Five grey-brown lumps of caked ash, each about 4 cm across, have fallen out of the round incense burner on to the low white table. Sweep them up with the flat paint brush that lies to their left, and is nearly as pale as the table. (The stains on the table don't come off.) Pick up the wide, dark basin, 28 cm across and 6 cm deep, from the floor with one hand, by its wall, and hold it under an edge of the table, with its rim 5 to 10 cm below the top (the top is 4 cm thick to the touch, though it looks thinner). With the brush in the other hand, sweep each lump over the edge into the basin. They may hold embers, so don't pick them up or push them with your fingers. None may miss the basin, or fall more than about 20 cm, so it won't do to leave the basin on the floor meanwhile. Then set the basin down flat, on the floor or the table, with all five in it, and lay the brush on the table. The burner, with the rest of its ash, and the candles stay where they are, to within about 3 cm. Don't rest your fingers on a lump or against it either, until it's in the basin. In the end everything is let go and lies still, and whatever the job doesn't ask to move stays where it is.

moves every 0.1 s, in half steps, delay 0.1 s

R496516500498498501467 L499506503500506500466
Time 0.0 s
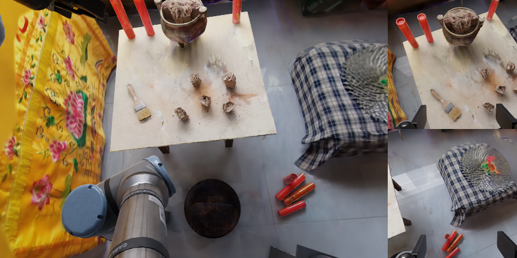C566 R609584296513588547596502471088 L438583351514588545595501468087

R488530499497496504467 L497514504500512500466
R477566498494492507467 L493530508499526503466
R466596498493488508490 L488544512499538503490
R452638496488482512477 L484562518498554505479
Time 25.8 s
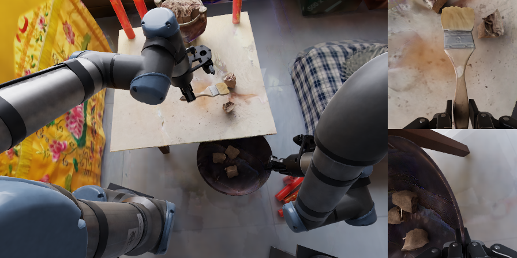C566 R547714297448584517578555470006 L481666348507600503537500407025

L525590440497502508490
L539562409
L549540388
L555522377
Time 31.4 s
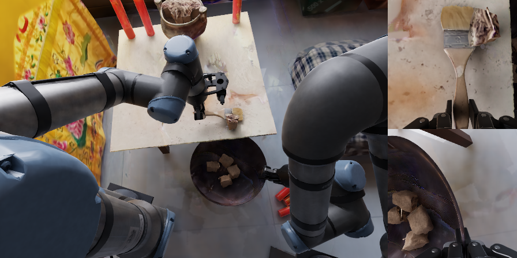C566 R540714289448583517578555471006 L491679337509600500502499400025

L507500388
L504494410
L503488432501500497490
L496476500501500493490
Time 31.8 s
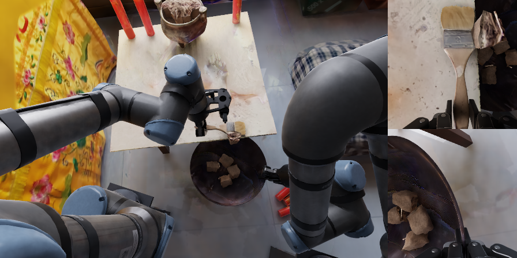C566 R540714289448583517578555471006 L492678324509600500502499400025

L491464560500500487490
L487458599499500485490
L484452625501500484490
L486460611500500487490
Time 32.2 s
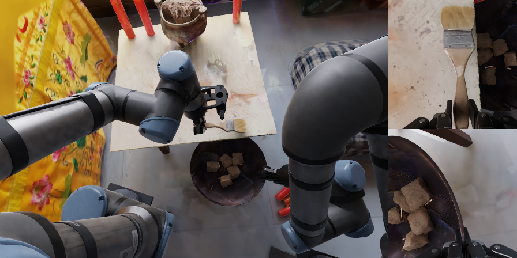C566 R540714289448584517578555471006 L491675328513599500502499400025

L487468590502500490490
L492480559501500493490
L495488536
L498494519
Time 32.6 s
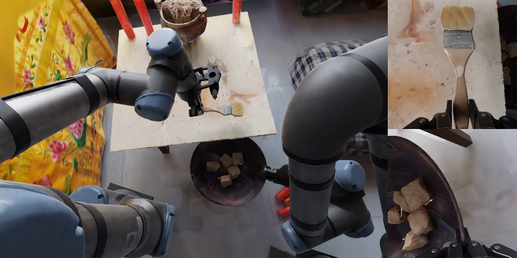C566 R540714289448584517578555471006 L490671339518598500502500400025

L500496509
L500498504
hold
hold
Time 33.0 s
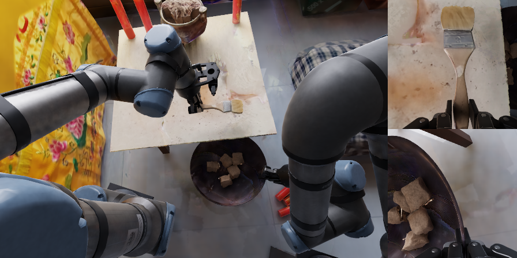C566 R540714289448584517578555471006 L490670341519598500502500400025

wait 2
R503512501500498500495 L500502500
R505524502 L500506500
R515552504500494500495 L500510500500500496490
R523578507500494500495 L500514500
R527616511500492500495 L502522499500500491490
R532648516500490500495 L502528499499500489490
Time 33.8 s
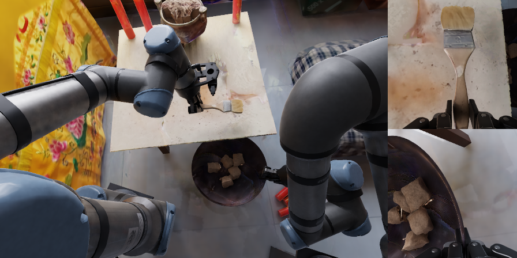C566 R542720289447584516579555472006 L490671341520598500502500400025

R517680518500478500495 L502534499500500487490
R506702522500468500495 L502538499499500485490
R481712520498454501495 L502540499499500485490
R459718521498446501495 L502540499499500485490
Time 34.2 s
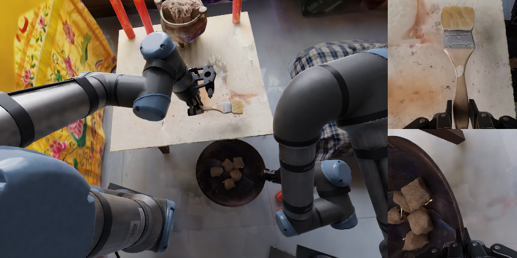C566 R544740292446584512581555479006 L490675341525597500502500400025

R440716522498440501495 L502536499500500487490
R426716521500436500495 L502534499501500488490
R422706521500436500495 L502530499500500491490
R421696520500438500495 L499528498
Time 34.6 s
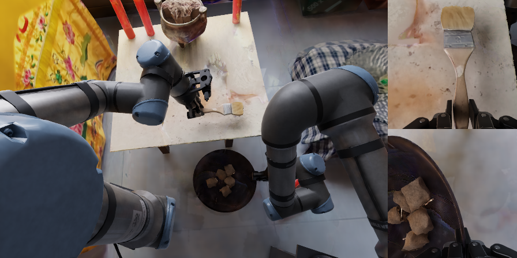C566 R538766295445584498584555498006 L490679341531595500502500400025

R433672516500446500495 L499526498
R446650512498454501495 L499524498
R461622507498468501495 L499524498
R473602504498478501495 L500524500
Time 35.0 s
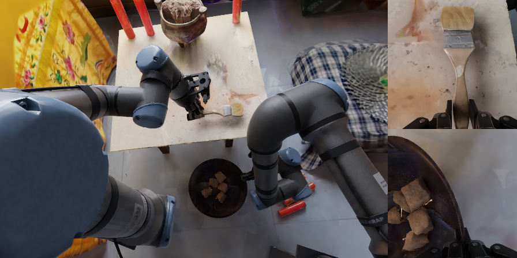C566 R530787298447584486582555518006 L490682341532595500502500400025

R480588500498488501495 L500522500
R487580500500494500495 L500520500
R492568497 L501516497
R496558497 L501514497
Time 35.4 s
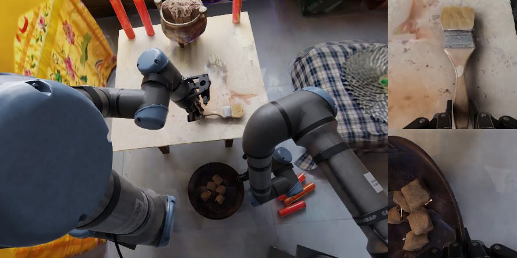C566 R527797298448583482580555523006 L490684341532595500502500400025

R498540496 L501510497
R498526496 L501506497
R501516497 L499504498
R501508497
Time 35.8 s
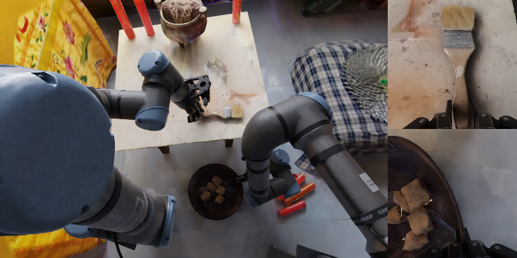C566 R527804298448583482580555524006 L490686341532595500502500400025

R501504497
R501504497
R501502497
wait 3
R499500498500500500539 L500500500500500500523
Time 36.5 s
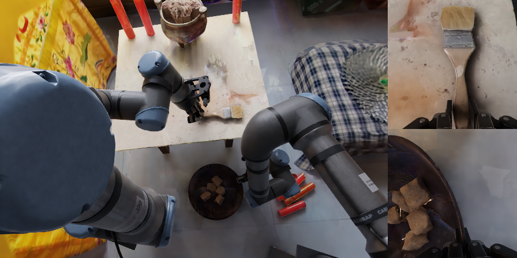C566 R527804298448583482580555524006 L490686341532595500502500400025

R499500498500500500539 L500500500500500500523
R499500498500500500539 L500500500500500500523
R500500500500500500539 L500500500500500500523
R500500500500500500530 L500500500500500500518
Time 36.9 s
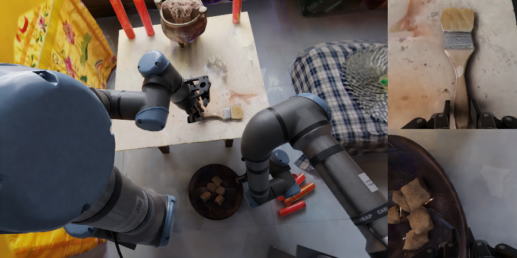C566 R527804298448584482580555524022 L490686341532595500502500400037

R501500502500500500515 L500500500
hold
hold
L500500500
L500500500
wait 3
R505490502 L500484500501500502500
R511480504 L500470500500500504500
R527456510 L500430500501500511500
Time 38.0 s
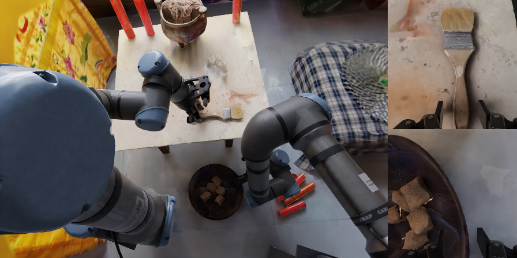C566 R527804298448584482580555523044 L490686341532595500502499400048

R539434513 L501398502501500517500
R556408520 L500374500500500520500
R568388523 L500362500501500522500
R568386523 L499378498500500520500
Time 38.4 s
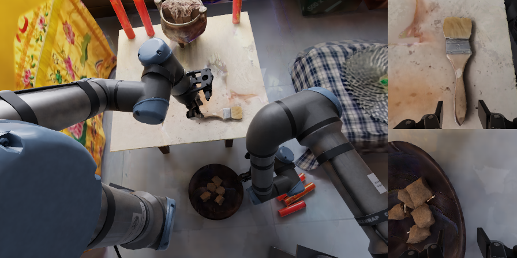C566 R531797300448584482580555524044 L490676341527596500502500400048

R566392522 L499400498501500515500
R552414517 L501432497501500511500
R541434512 L502460499501500506500
R528456507 L502478499
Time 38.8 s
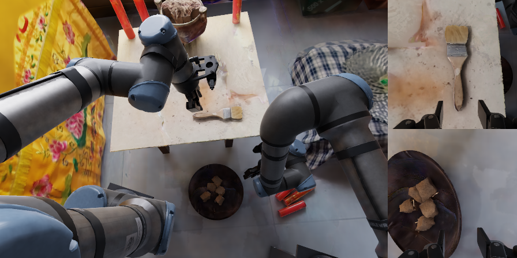C566 R539785302448583482580555523044 L490663341520598500502500400048

R517474503 L502488499
R510486502 L500494500
R504492500 L500496500
R503496501
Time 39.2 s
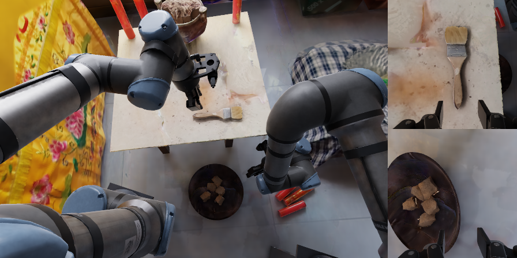C566 R541781303448583482580555523044 L490662341519598500502500400048

hold
hold
hold
hold
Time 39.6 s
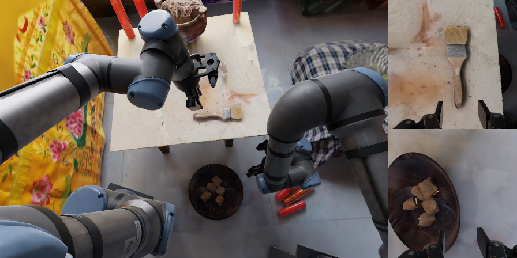C566 R542780303448584482580555523044 L490661341519598501502500400048

hold
hold
hold
hold
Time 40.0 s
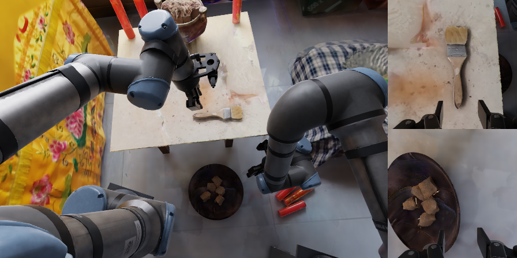C566 R542780303448584482580555524044 L490661341519598501502500400048

hold
hold
hold
hold
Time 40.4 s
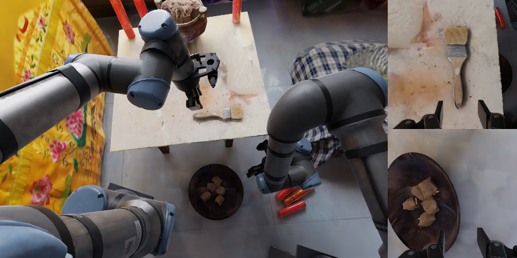C566 R542780303448584482580555524044 L490661341519598501502500400048

done
